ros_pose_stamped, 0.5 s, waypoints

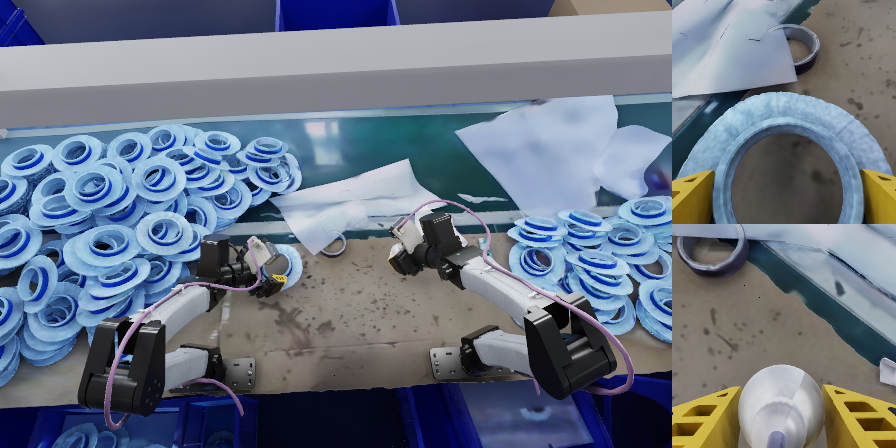R 268 -162 78, 45 45 -77, 68 -73 -3, 42. L 252 163 71, 40 -69 -61, -86 -51 1, 78. Camera -117 0 956, 48 0 -88, -5 -100 -2
right_pose: {position: {x: 0.2681, y: -0.1624, z: 0.0776}, orientation: {x: -0.879, y: -0.338, z: -0.308, w: 0.135}}
right_gripper: {position: 0.0423}
left_pose: {position: {x: 0.2523, y: 0.1633, z: 0.0706}, orientation: {x: 0.779, y: -0.443, z: 0.382, w: 0.224}}
left_gripper: {position: 0.0779}

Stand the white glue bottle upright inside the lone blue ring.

right_pose: {position: {x: 0.2016, y: -0.0277, z: 0.0788}, orientation: {x: -0.887, y: -0.319, z: -0.314, w: 0.113}}
right_gripper: {position: 0.0363}
left_gripper: {position: 0.0671}
